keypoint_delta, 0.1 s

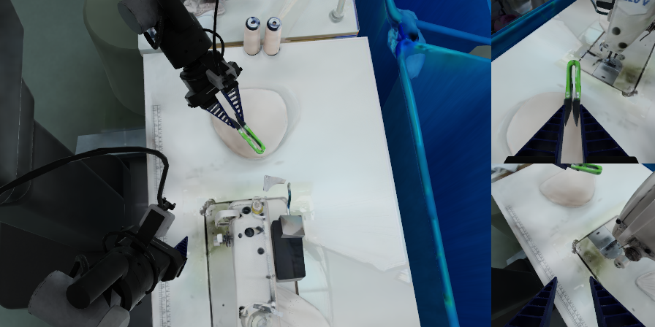R -134 916 134, 32 77 56, 87 0 -49, 46. L -18 934 367, 53 57 -62, -76 1 -64, 22. Camera 1057, 0 96 28, 100 0 0

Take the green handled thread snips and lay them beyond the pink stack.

R496507492509504496509504479 L513508504532499524496499499
